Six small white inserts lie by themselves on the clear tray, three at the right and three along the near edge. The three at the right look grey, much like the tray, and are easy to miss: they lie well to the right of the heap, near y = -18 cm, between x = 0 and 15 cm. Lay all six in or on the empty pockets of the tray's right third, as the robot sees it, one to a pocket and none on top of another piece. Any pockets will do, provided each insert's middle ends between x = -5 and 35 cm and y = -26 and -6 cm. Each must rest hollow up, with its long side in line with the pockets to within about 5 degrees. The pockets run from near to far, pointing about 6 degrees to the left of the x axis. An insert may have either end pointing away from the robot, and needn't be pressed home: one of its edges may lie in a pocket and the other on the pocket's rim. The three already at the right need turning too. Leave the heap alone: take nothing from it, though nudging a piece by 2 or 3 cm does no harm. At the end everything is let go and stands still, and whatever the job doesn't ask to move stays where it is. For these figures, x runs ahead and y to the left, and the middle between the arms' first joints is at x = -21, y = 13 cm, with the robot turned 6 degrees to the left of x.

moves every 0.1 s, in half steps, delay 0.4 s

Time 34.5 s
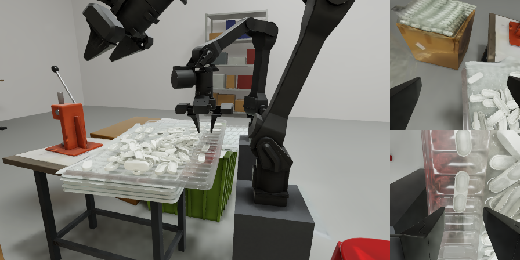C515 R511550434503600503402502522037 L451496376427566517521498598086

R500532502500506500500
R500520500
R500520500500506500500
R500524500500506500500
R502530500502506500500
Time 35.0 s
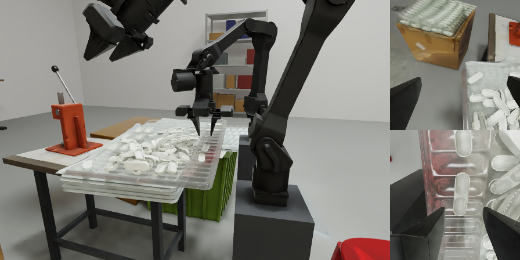C515 R511553434503600503403502523037 L451496376427566517521498598086

R500520500
R502518502
R500518502
R500520500
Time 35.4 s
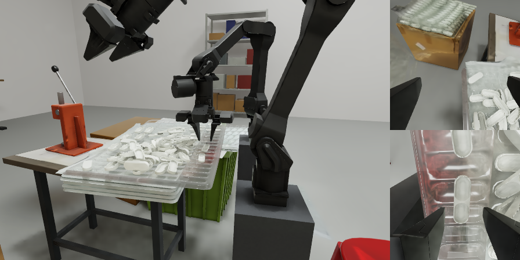C515 R511558434503600503404502527037 L451496376427566517521498598086

R500518500
R500516500
R500510500500500498476
R502504502500500498476
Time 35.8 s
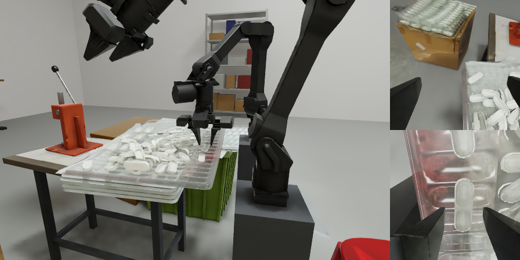C515 R511562434503600504404502528037 L451496376427566517521498598086

R500500500498500500489
hold
hold
hold
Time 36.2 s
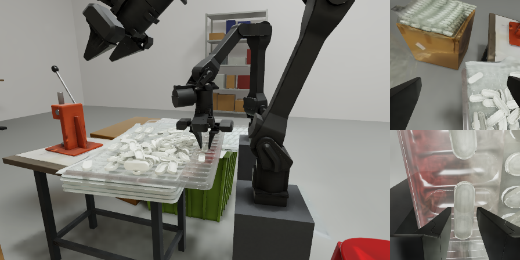C515 R511564434503600504404502528020 L451496376427566517521498598086

R500492500
R500484500
R500466498
R500454498
R498470498
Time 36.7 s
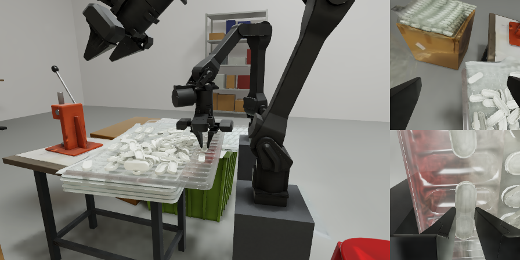C515 R511564434503600504404502528016 L451496376427566517521498598086

R498490498
hold
hold
hold
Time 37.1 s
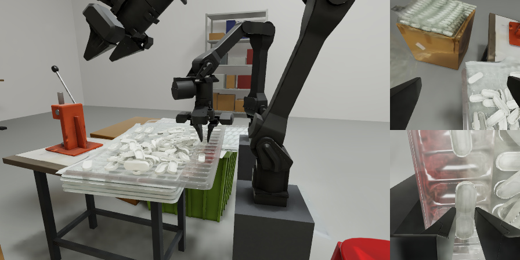C515 R511558434503600504404502528016 L451496376427566517521498598086

R501494506500506500500
R504490514502514500500
R506486529502530502500
R508484543503542504500
R513490561505558503500
R514494571505568503500
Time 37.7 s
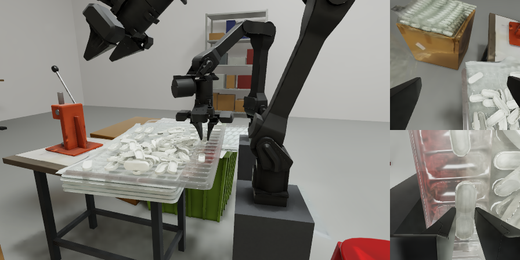C515 R511557435503600504405502530016 L451496376427566517521498598086

R517496578507574503500
R517494578507576503500
R517494578507576503500
R517494578505576505500
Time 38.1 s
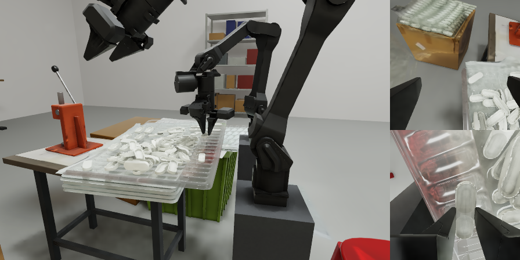C515 R513554444503600505419499559016 L451496376427566517521498598086

R519492578505576505500
R519492576505574505500
R516508566505564503500
R510524555505552503500
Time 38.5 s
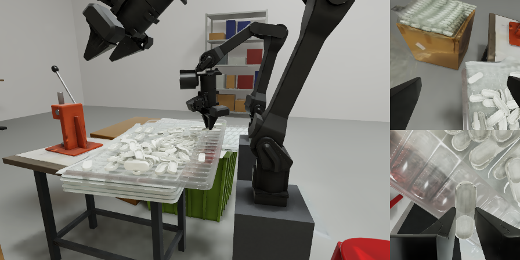C515 R515553459503600508460494592016 L451496376427566517521498598086

R507530535502534502500
R505528523502522502500
R501524510502510500500
R501522504
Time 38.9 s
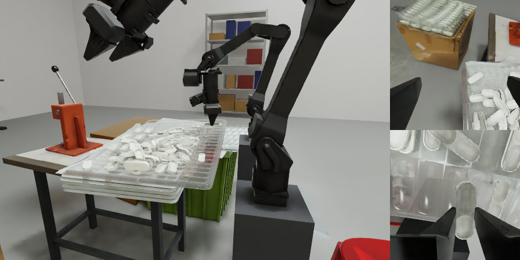C515 R517553473505599510507490599016 L451496376427566517521498598086

R500516500
R502512500
R500506500
R500504500
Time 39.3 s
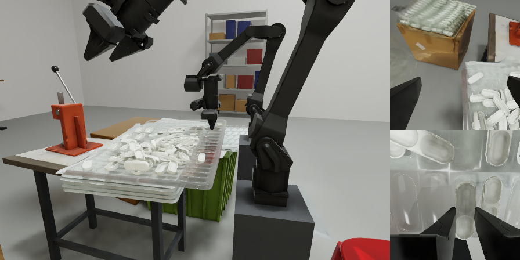C515 R518559477505599511520488597016 L451496376427566517521498598086

hold
hold
hold
hold
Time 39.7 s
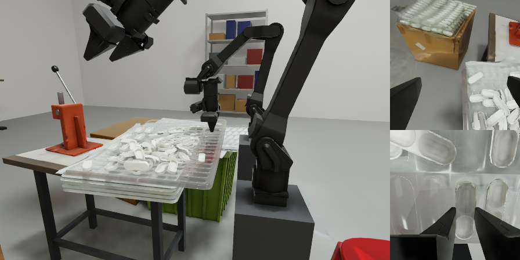C515 R518561477506599511520488597016 L451496376427566517521498598086

R500500502500500500511
R502500502500500500511
R502480500500500500507
R502458500
R497452490500494500511
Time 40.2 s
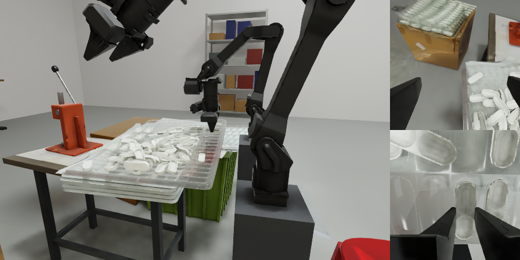C515 R518561477506599511520488597018 L451496376427566517521498598086

R495458480498486500511
R488468457498470500506
R485474439496456501500
R481484412494438499500
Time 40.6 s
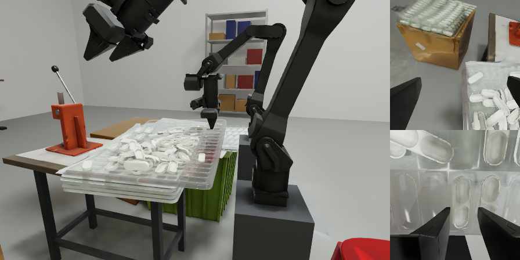C515 R518556477506599511520488597029 L451496376427566517521498598086

R477490398494428499500
R476498388494422499500
R475504386493422497500
R475506386492422497500
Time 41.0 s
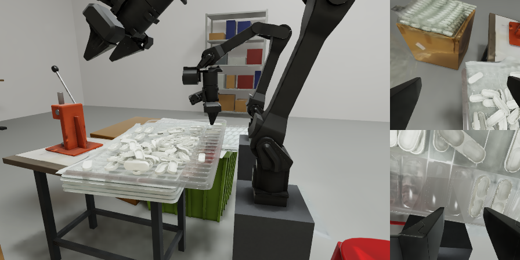C515 R517550467504599510496490599038 L451496376427566517521498598086

R475504386492420499500
R476502388492422499500
R476502388494424499500
R478502406494434499500
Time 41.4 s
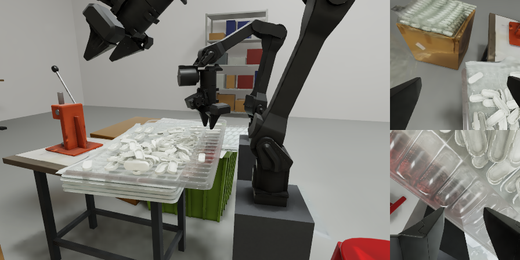C515 R513550446502600507446495584038 L451496376427566517521498598086

R483500422496446499500
R487498449496464499500
R491498467498476500500
R496500486498490500500
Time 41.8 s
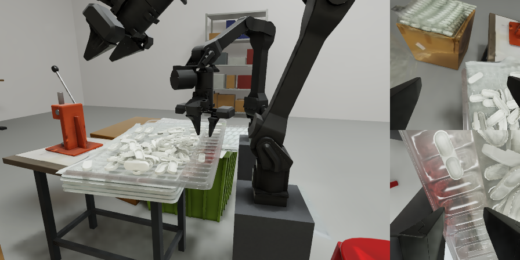C515 R509551424501600502411500545038 L451496376427566517521498598086

R499500494
hold
hold
hold
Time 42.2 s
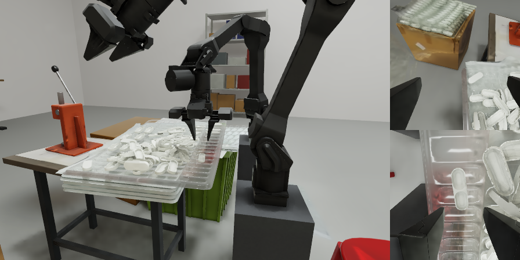C515 R507551415502600500403502523038 L451496376427566517521498598086

R500512498500496500500
R500524498502490500500
R499530496502488500500
R500518498502492500500
R500518498500492500500
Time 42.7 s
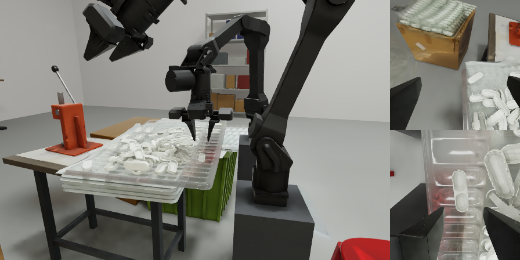C515 R507551415502600500402502522038 L451496376427566517521498598086

R500524498500490502500
R500528498502488500500
R500518498502492500500
R500518500
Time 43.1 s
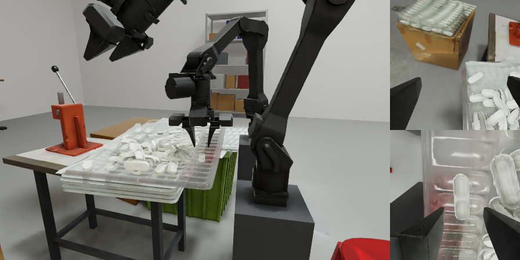C515 R507556414502600501401502516038 L451496376427566517521498598086

R500520500
R500520500
R500516500
R498514500
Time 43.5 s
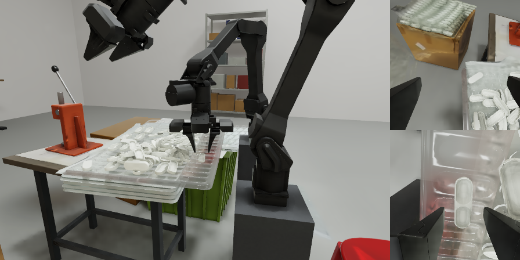C515 R508560414502600502400502509038 L451496376427566517521498598086

R500508502500500500475
R500504500500500500475
R500500500500500500488
hold
